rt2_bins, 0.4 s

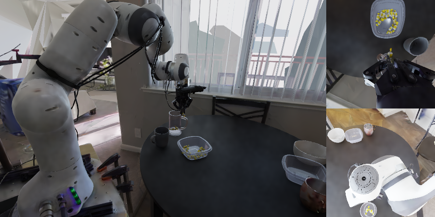R 661 196 191, 5 -5 -100, -96 26 -6, 13. Camera 21 -518 611, 53 76 -38, 82 -57 1

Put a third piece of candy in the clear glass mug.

0 132 172 123 130 133 129 255
